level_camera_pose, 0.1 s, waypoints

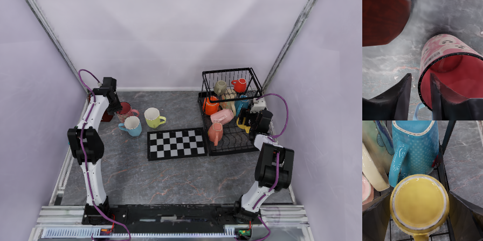R 363 878 585, -1 37 93, 100 0 1, 74. L -362 878 606, -22 89 40, 90 3 43, 26. Camera 981, 0 85 53, 100 0 0
R591720396499537593600500501074 L409719401478589540590503543026

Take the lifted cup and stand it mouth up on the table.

R591720396500538593600500501050 L412707399478588541590502543026
